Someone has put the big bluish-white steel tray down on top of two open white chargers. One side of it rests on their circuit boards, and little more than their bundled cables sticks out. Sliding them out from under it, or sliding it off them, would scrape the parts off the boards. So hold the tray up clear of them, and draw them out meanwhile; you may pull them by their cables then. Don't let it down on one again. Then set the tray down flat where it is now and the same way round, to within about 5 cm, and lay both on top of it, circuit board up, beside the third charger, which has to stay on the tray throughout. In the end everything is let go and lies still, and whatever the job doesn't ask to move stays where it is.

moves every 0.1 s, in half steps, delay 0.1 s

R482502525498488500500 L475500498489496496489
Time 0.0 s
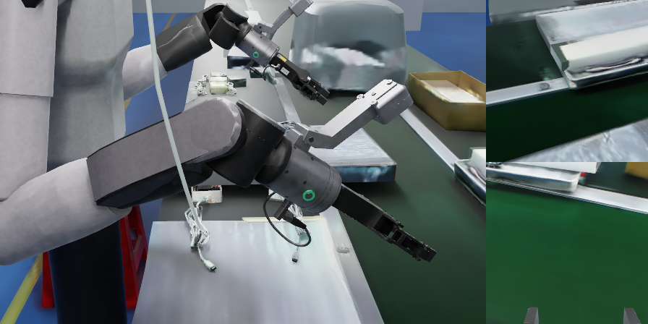C521 R555588416576559526532501405071e432580415 L548586576580557482480498402071e421579567

R466502551498478500500 L449498497481490493489
R464504551498478502500 L445502497481488495493
R462506551498478502500 L445502497479490494500
R460506560496474501500 L438500497476490492500
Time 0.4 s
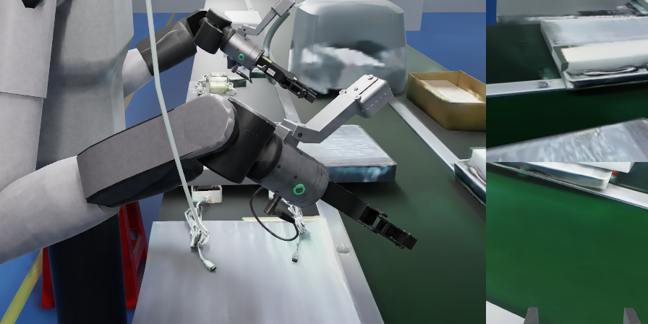C521 R550588423573560534542500409071e429579413 L541586576583553481484488402061e415579560

R465506553496478503500 L443504502481488493500
R462506551498478502500 L445502499479488494500
R459504558498474500500 L440500496477488494500e437476454
R463506553498478502500 L445502499481490495500e438472470
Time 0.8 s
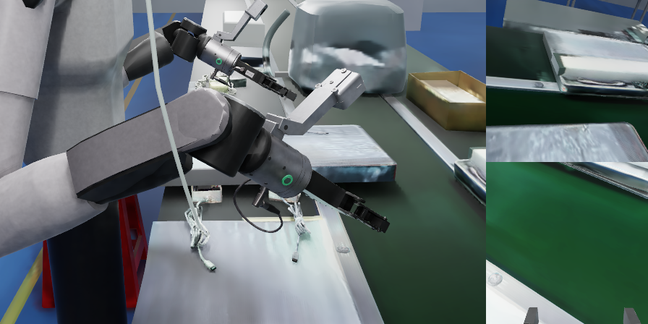C521 R542589435565561546558499419071e424578410 L529585575588542478491471405061e404577547

R463506553498478502500 L441508500481490495500
R457506558498474500500e486482466 L437504499477488494500
R462506551496476501500e490480463 L443504500481490495500e444464467
R462510547494476503500 L445502499481490495500e439456476
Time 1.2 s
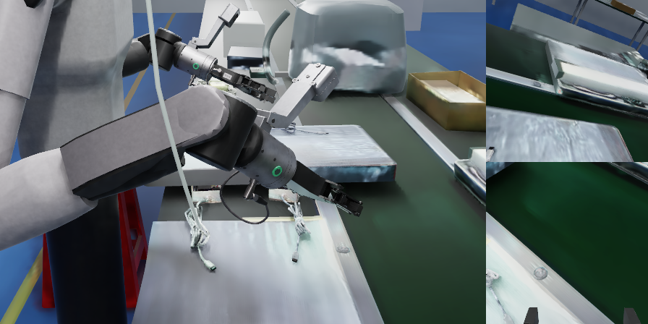C521 R534590447556562555571499430071e421575406 L517585574592534479495457410061e393572538

R457506558498474502500 L437506497479490496500
R462506551498478502500 L443506500481490495500
R462508551498476502500e504480465 L444506495481488495500e442442482
R457508558498472500500e509478458 L439504490477488494500e425422499
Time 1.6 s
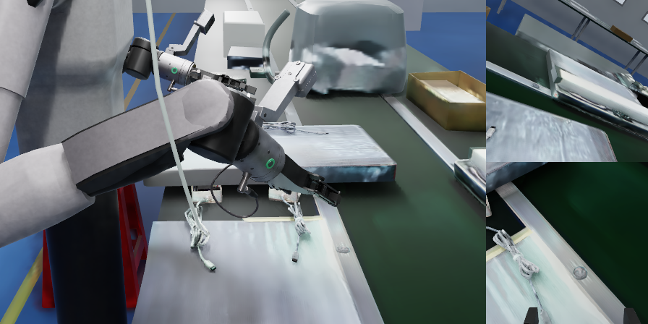C521 R528591456547563562580499440071e421573402 L508585574594528480498446416061e384565532

R462510547496476501500 L441514486480492499500
R464508547496480501500 L438516484482494499500
R462506551498480500500 L433510477477494496500e445418501
R461506554498480500500 L429516476478496500500e450416507
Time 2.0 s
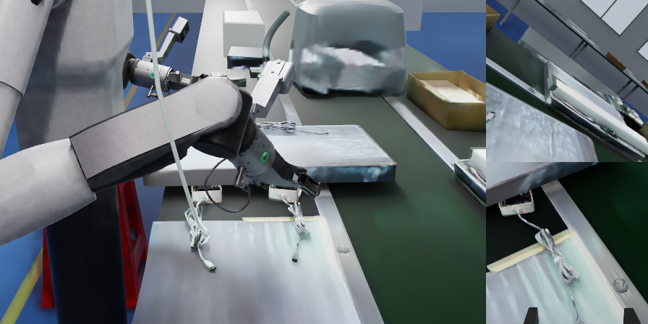C521 R519593467534565568590498456071e423570396 L495584571597518484500432426061e371549530

R462508551498482500500e515488479 L432516469478498502500
R462506551498482500500e519488478 L433514467478498500500
R462508549498482500500 L431512467477496498500e472426503
R462508551498482500500 L431514465478496500500e475426508
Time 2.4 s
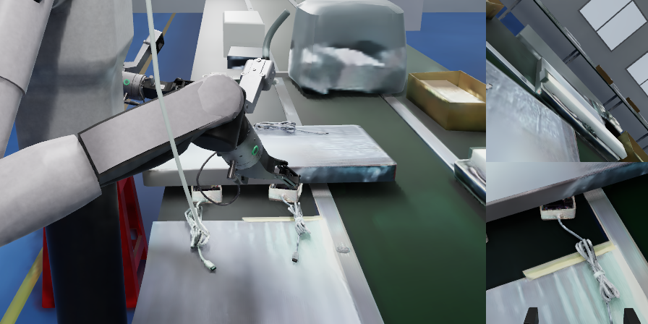C521 R511595478525566571595499468071e425569394 L482585565598513484500422438061e364535529

R462510551498482500500 L430516461478498502500
R462508551500482500500 L433514463478498500500
R460508552500482500500 L433512467477496498500e488448510
R460508552500482500500e526502498 L433512467477496498500e488448522
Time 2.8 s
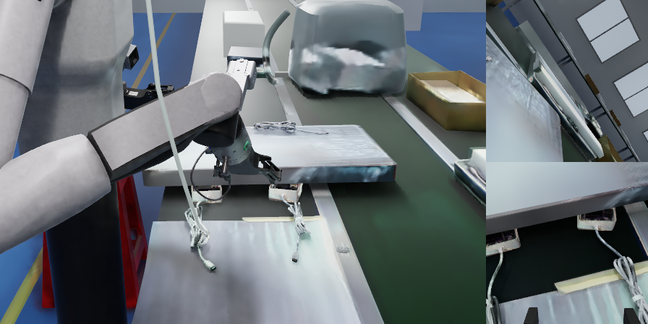C521 R504597487516567573598499480071e429569394 L469586558598508484499413451061e361523529

R460508552500482500500e530502499 L432514461478498500500
R460512552498480500500 L435516463476496500500
R457514556498480500500 L437518464473494499500e494476525
R464510549498484500500 L448518468475496498500e493482540
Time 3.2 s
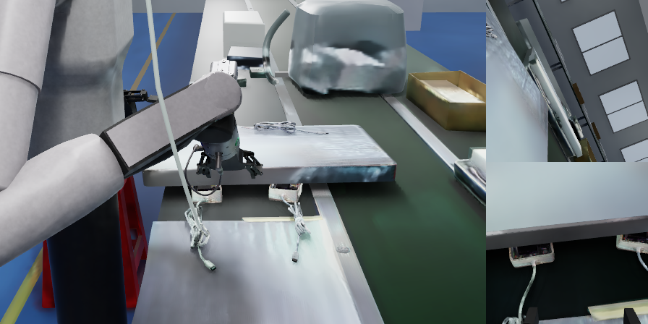C521 R495600498506568573600499493071e434570395 L456588551599503486498406466061e359516531

R462510549498482502500 L456530457476498502500
R459512554498480502500 L460538456476492504500
R464510549500484500500 L467534461478490504500e499508518
R482504525500492500500 L479542461478488504500e499518527
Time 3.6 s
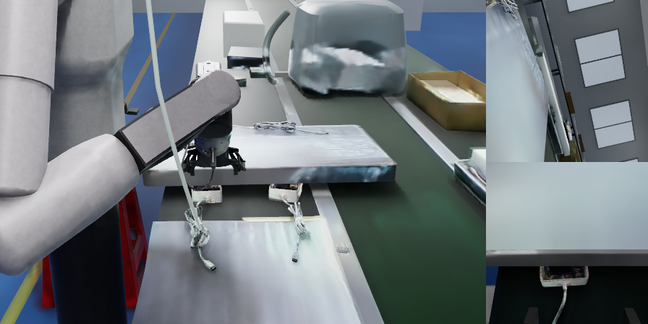C521 R487602508496569573600500505071e439573399 L447594543600501491500402482061e359516534

R495500509e515494493 L488550453478492504500
Re514492489 L492548457480492503500
L496528476488494502500e501522520
L499524482490494504500e500518533
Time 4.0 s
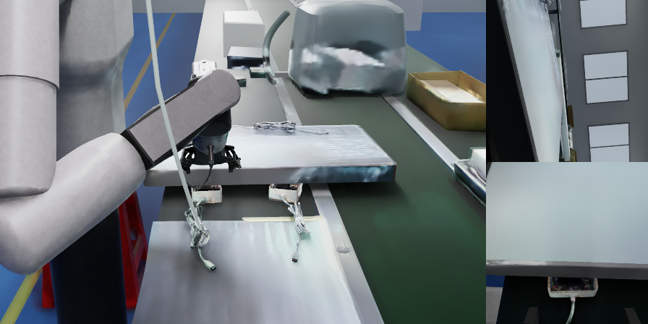C521 R486603510494569573600500508071e442573399 L444602536600503497503400496061e359520536

L500526476489498504500
L500524478488496502500
L500520486492496501500e504522524
L500516488494496501500e502522534
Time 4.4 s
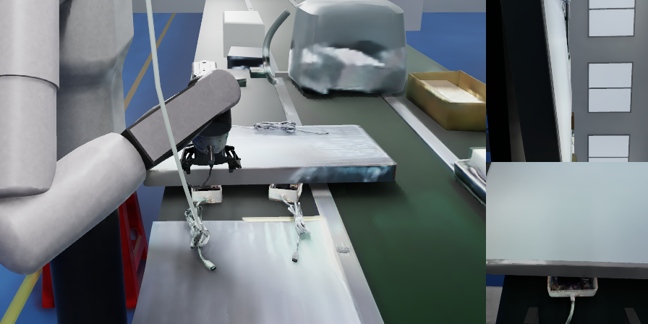C521 R486603510494569572600500508071e442573399 L444607533600506501506400503061e359524540

L501514484494500501500
L502512487
L501512492496498501500e505518528
L501512492494498501500e504520534
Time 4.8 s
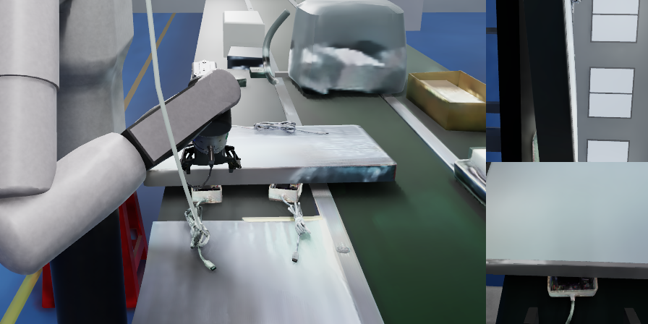C521 R486603510494569572600500508071e442573399 L444610531600507502506400506061e360527544

Re507494491 L500510486494502501500
Re507494491 L501506494
hold
Le503508516
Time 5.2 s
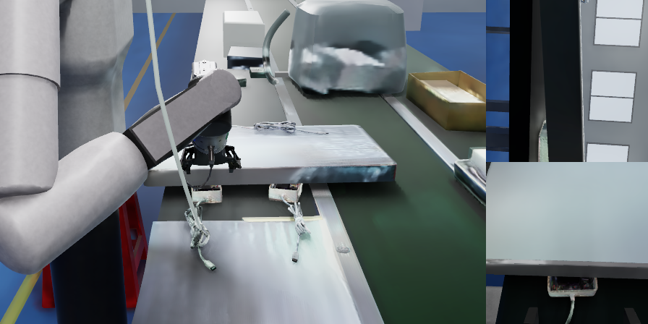C521 R486603510494569572600500508071e443572398 L444611529600507502507401509061e360529547

Le503508516
hold
hold
hold
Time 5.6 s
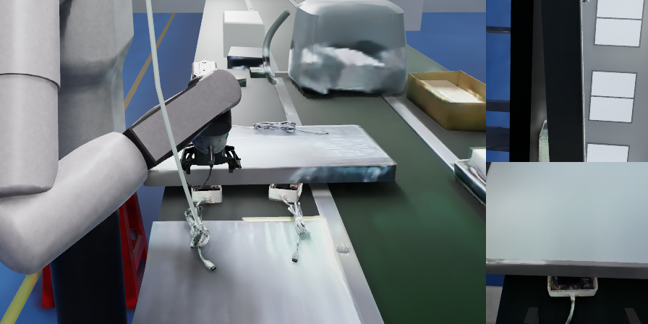C521 R486603510494569572600500508071e443572398 L444612529600507502507401509061e360530549

hold
L521504494501498492500
L545510488501496484500
L557508490500496488500
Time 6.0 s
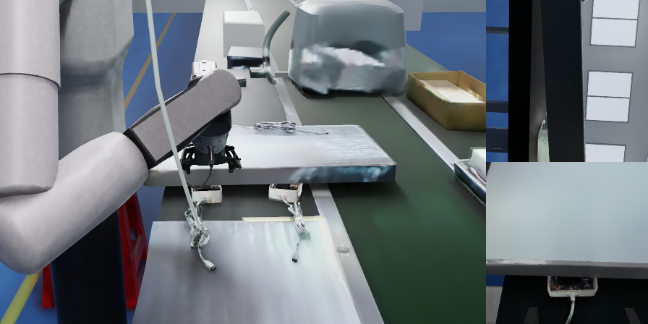C521 R486603510494569572600500508071e443572398 L446612528600504503503400508061e361532548

L554504495
L542498499e510520521
L538494499e508518525
L528496497
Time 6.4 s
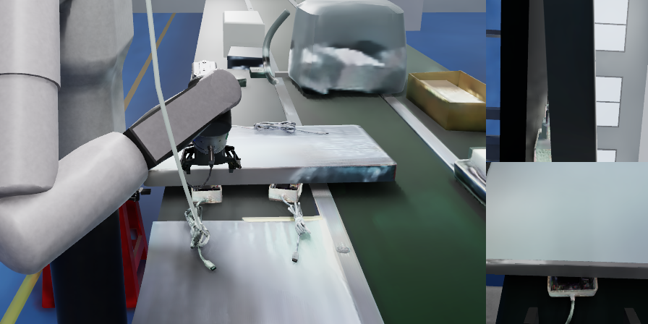C521 R486603510494569572600500508071e443572398 L456613528600501505500400508061e364539548

L520496501
L513498502
L511498502
L506500501500500500460
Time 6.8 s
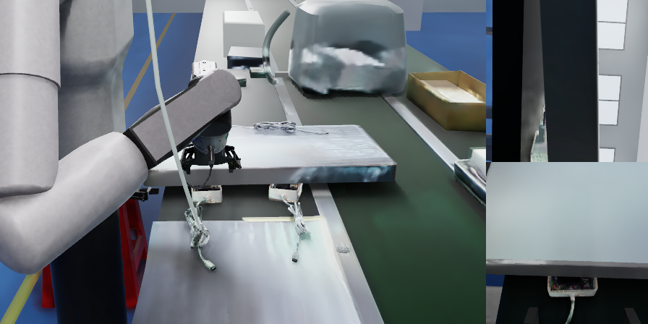C521 R486603510494569572600500508071e443572398 L459613527600500504500400509061e364540549

L502498502500500500460
L500498500500500500460
L500500500500500500463
L500500500500500500463e502504510
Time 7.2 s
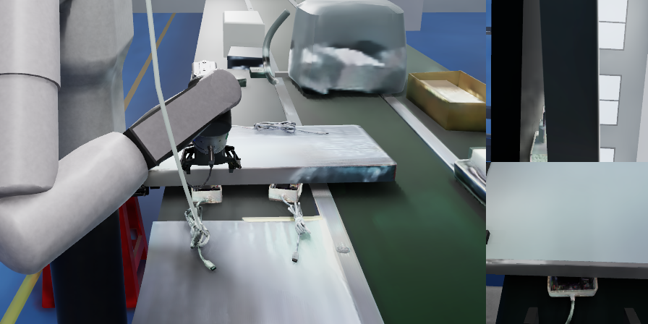C521 R486603510494569572600500508071e443572398 L460613528600500504500400509038e364540550

L500500500500500500463e502504510
L500494502
L500488502496500499490
L501478504494500499490
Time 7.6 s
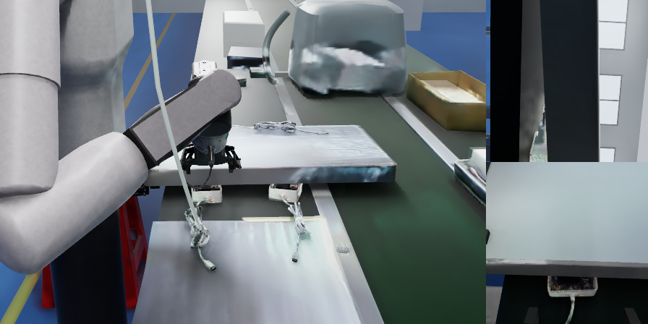C521 R486603510494569572600500508071e443572398 L460613528600500504500400509038e364540551

L501472506490500500490
L499462508487500498490
L499458508486498498490
L499472504490498500490
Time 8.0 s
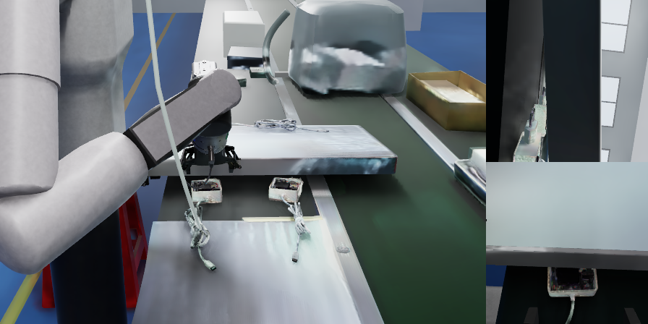C521 R486603510494569572600500508071e443572398 L460607529600501504500401515038e363536553

L500488500
L500496498
L500496498
hold
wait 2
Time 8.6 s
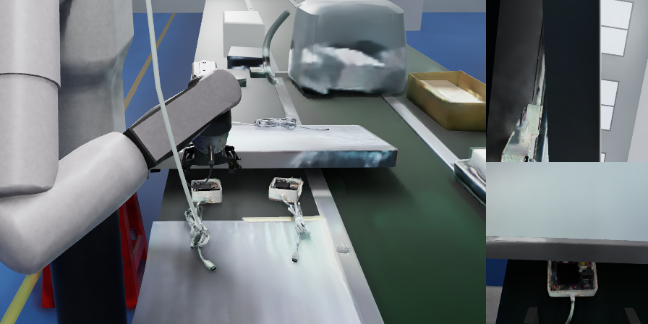C521 R486603510494569572600500508070e443572398 L460605529600501504500402518038e362534554

hold
hold
R495524519500498500500
R492546536500494500500
R488544537502494500500
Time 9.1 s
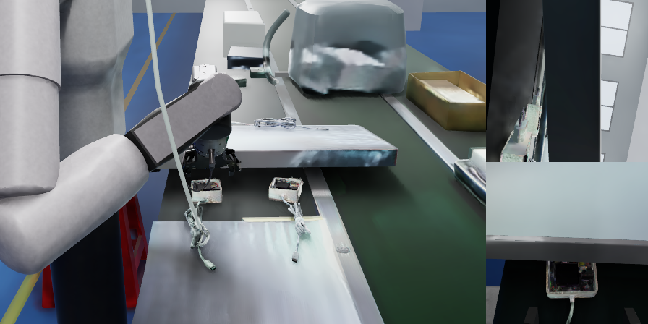C521 R485606512494569572600500509070e443573399 L460605529600501505500402519038e362534554

R493542540502496500500
R489550544500496502500
R490546546
R493536542
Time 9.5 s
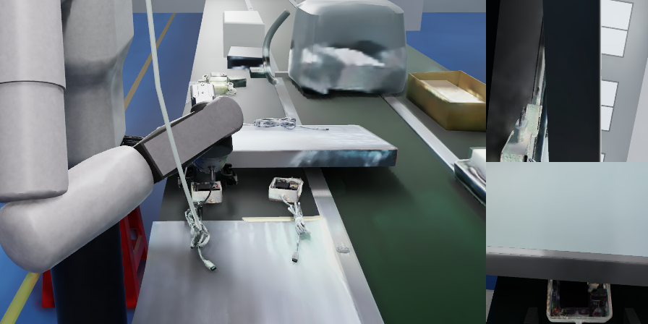C521 R484616520491569572599500512070e444576405 L460605529600501505500402519038e362534554

R496524533
R496518525
R499510516
R498506511
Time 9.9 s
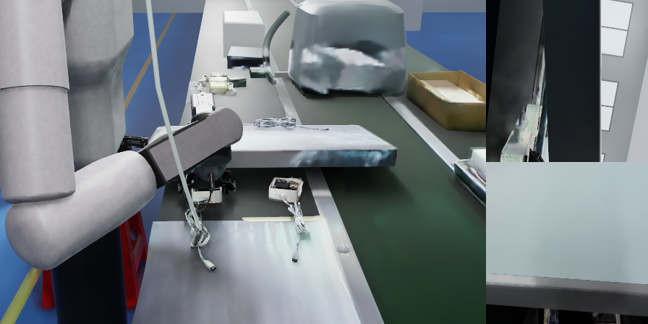C521 R483621525491569572599501512070e444578410 L460605529600501505500402519038e362534554

R499502506502500498474
R501500504500500498474
R498500502500498500483
R498500502500498500487
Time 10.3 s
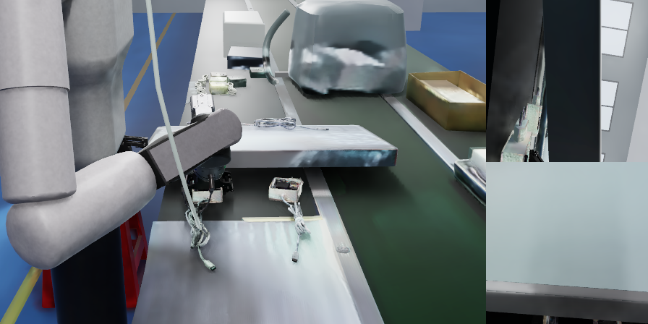C521 R483622527492569572599500512059e444578411 L460605529600501505500402519038e362534554

R498500500500500500486
R498500500500500500486
R498494490
R498488478
R502486455
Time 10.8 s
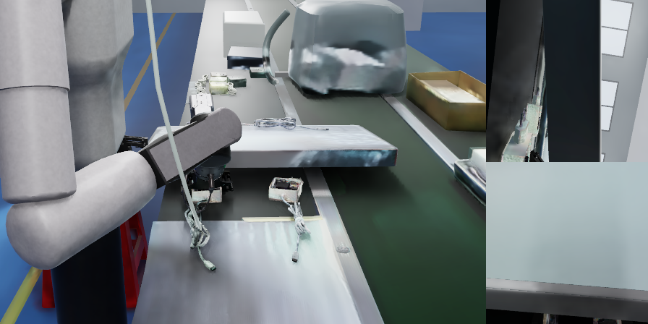C521 R483621526491569572599500512059e445578411 L460604529600501505500402519038e362534554

R504490440
R504494428
R503494424
R502498451
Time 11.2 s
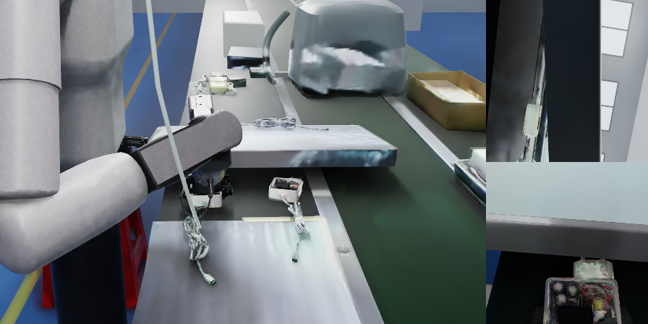C521 R483619514491569572599500512059e442574401 L460604529600501505500402519038e362534554

R503498457
R500494451
R505500446
R502502453
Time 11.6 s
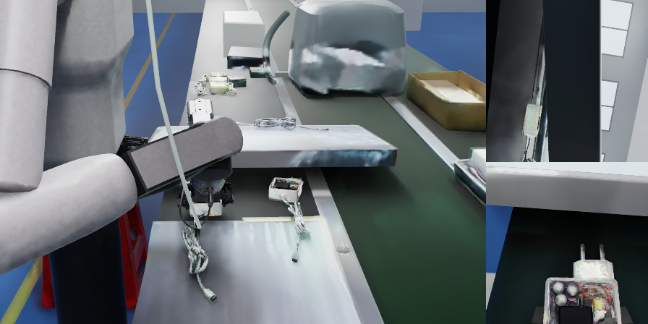C521 R484618504491569572599500512059e439570394 L460604529600501505500402519038e362534554

R499508472
R499512484e486498498
R499512494
R500508498
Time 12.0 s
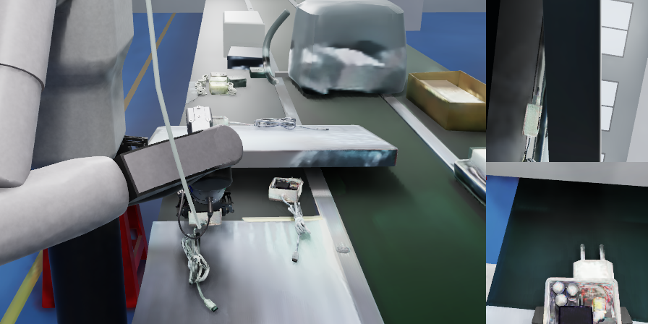C521 R484620499491569572599500512059e437567391 L460604529600501505500402519038e362534554

R500502500502500500514
R502500502502500500512
R502500500500500500509
hold
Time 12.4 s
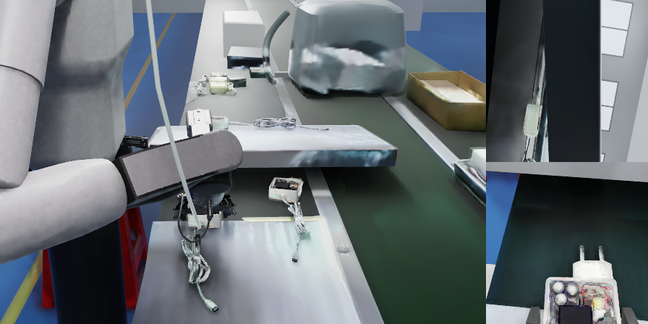C521 R484621499491569572599500512068e436568391 L460604529600501505500402519038e362534554

hold
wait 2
R502474498
R501452496
R525442506500506498500
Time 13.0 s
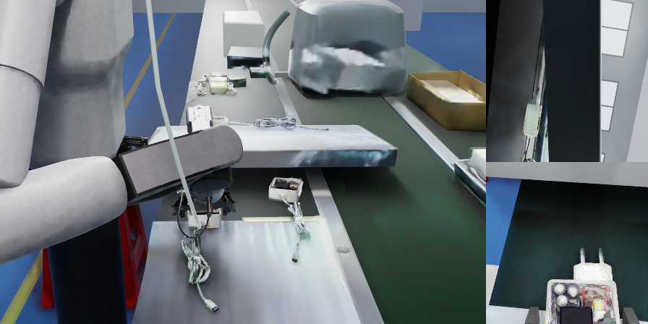C521 R483618499491569572599500512069e436568391 L460604529600501505500402519038e362534554

R543446515500512500500
R560464528502514498500
R567486535502516498500
R567498537502518500500
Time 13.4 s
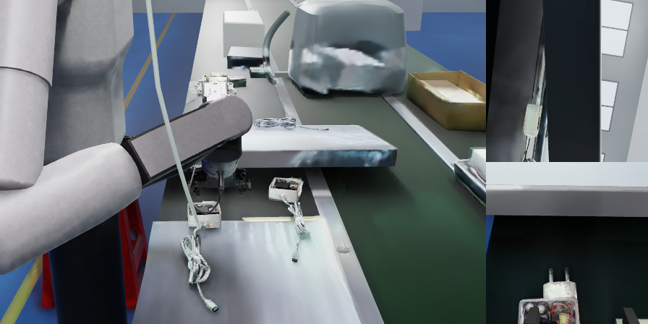C521 R492610502497569572600500504069e440569394 L460604529600501505500402519038e362534554

R541498525502510500500
R541498523500510500500
R556500529500514500500
R563498536502516498500
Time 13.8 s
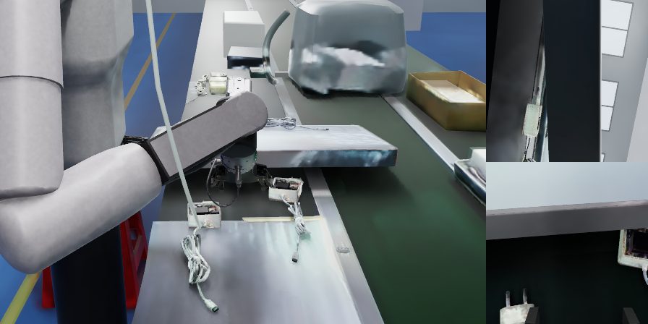C521 R503609507504569573600501494069e445573401 L460604529600501505500402519038e362534554

R543500525500510498500
R532500521500508500500
R534500518500510500500
R531500517500508500500
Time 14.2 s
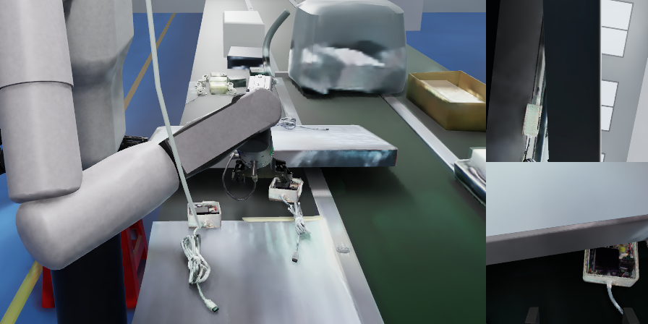C521 R512609512510568572599500486069e449576407 L460604529600501505500402519038e362534554

R525500514500506500500
R522500510
R516500509500504500500
R514502508
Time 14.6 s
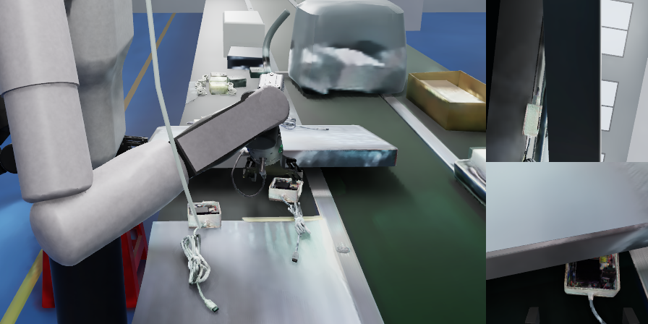C521 R517609515513568572598500482069e451577411 L460604529600501505500402519038e362534554

R512502508500504500500
R514502508
R514500508500504500500
R511500504
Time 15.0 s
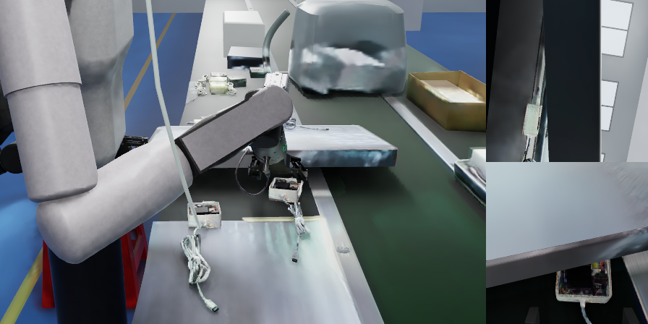C521 R519609516514568572598501480069e452578413 L460604529600501505500402519038e362534554

R505502503
R504502499
hold
hold
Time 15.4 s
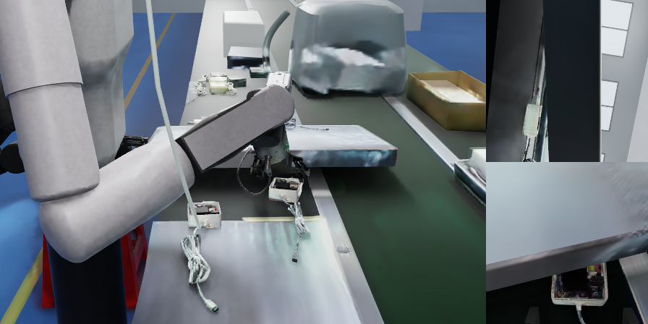C521 R520609517515568572598501479069e453578415 L460604529600501505500402519038e362534554

hold
R505520519
R509538539500502498500
R504542546
R503538542
R506530533
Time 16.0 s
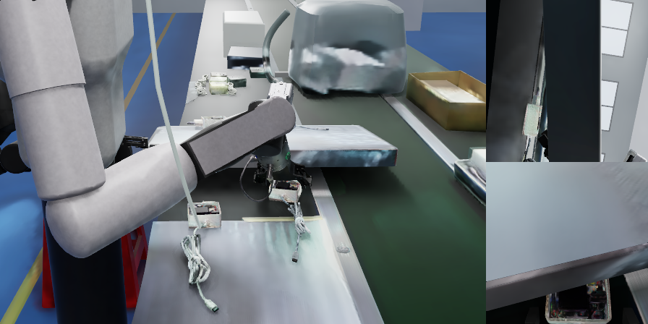C521 R522616523517568571598499478069e453579420 L460604529600501505500402519038e362534554

R505524530500502502500
R504518522
R499512518
R500508510
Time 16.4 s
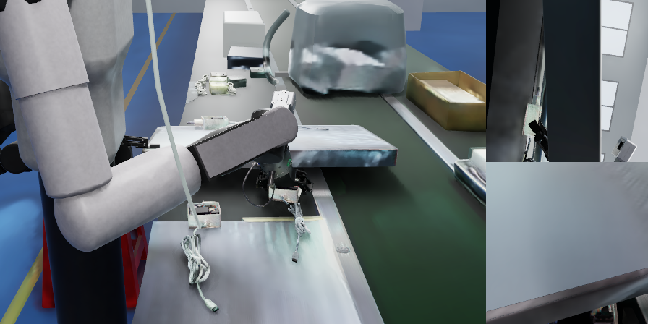C521 R523621528517568571597500477069e454580424 L460604529600501505500402519038e362534554

R501504508
R501502504500500498475
R500500502500500498475
R498500502500498500484
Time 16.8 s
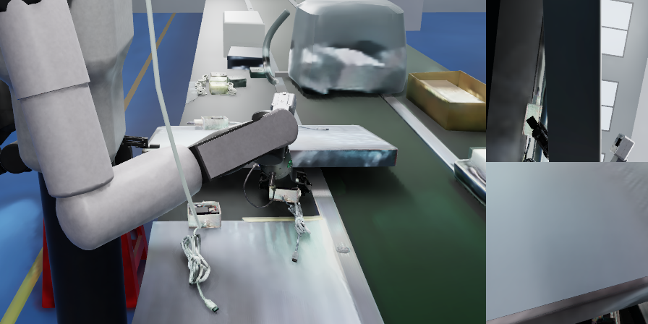C521 R523621529517569571597500477060e454580426 L460604529600501505500402519038e362534554

R496500503500498500487
R496500503500500500487
R498500500500500500487
R498494488
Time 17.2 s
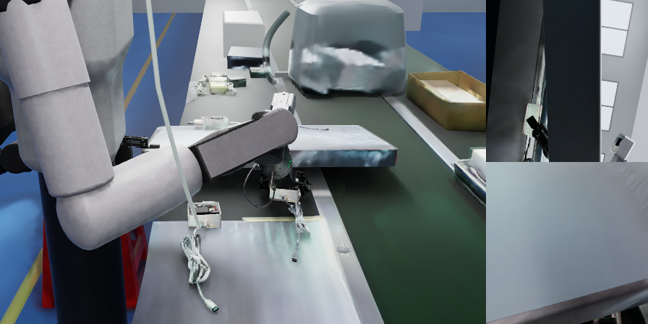C521 R523621529517569571597500477059e454580425 L460604529600501505500402519038e362534554

R499488474
R503490447
R506492430
R505498446
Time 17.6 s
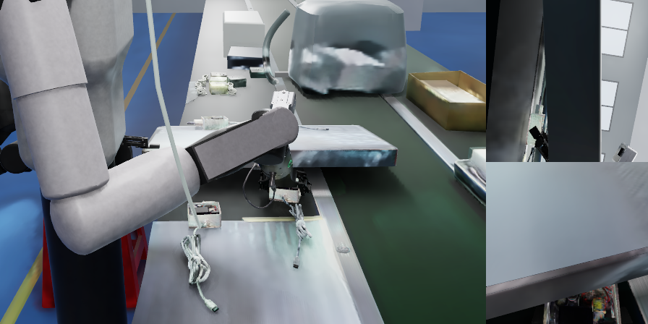C521 R523619523517568571597500477059e453579421 L460604529600501505500402519038e362534554

R503498447
R501496437
R507496422
R504498451
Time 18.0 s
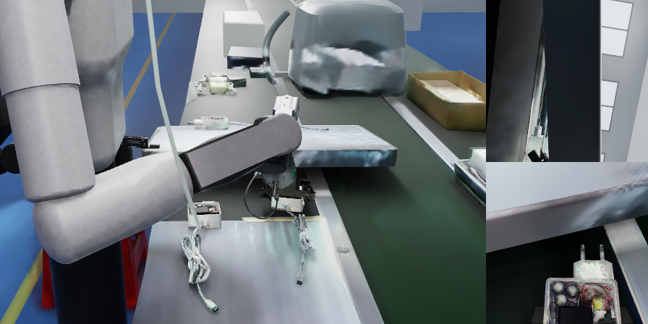C521 R524618511517568571597500477059e451577412 L460604529600501505500402519038e362534554

R501464461
R499428460
R509406468
R508402486
